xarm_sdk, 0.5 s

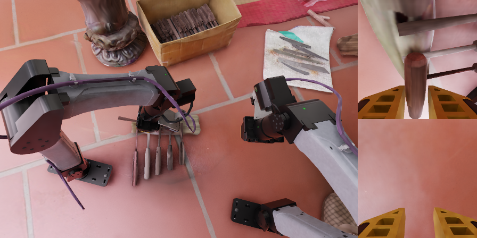R 223 -198 127, 17 2 -99, 19 -98 2, 23. L 187 132 81, -6 28 -96, -99 -14 2, 18. Camera -5 -6 709, 35 5 -94, 24 -97 3
right.set_servo_cartesian([222.9, -198.0, 126.6, 179.1, -9.8, 11.0])
right.set_gripper_position(213)
left.set_servo_cartesian([187.3, 131.5, 80.8, 179.0, 16.6, -82.1])
left.set_gripper_position(160)

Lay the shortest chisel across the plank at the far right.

right.set_servo_cartesian([248.9, -279.0, 128.5, 179.8, -4.7, 14.9])
right.set_gripper_position(203)
left.set_servo_cartesian([163.9, -5.1, 83.8, 179.2, 23.7, -146.5])
left.set_gripper_position(0)
